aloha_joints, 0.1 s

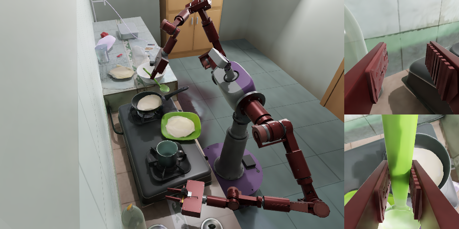R joints 92 79 -31 -84 126 76 71, 476 -176 469, 49 -4 -87, -20 -98 -6, 16. L joints 66 33 -73 -110 -32 -4 -16, 537 456 212, 89 -46 -6, -46 -89 -4, 34. Camera 676 1029 1237, -19 -72 -66, -97 26 0
[1.159, 0.580, -1.267, -1.918, -0.559, -0.066, -0.283, 0.37, 1.599, 1.380, -0.537, -1.472, 2.191, 1.329, 1.246, 0.17]

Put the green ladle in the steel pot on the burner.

[1.159, 0.580, -1.267, -1.918, -0.559, -0.066, -0.283, 0.37, 1.564, 1.434, -0.474, -1.457, 2.156, 1.242, 1.164, 0.00]
